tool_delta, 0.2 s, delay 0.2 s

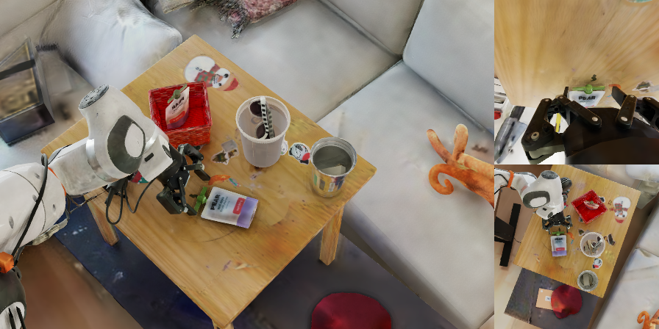R -108 1163 610, 52 84 -18, 29 3 96, 88. Camera 1180, 0 86 51, 100 0 0

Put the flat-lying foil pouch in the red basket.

R502496505499501503499
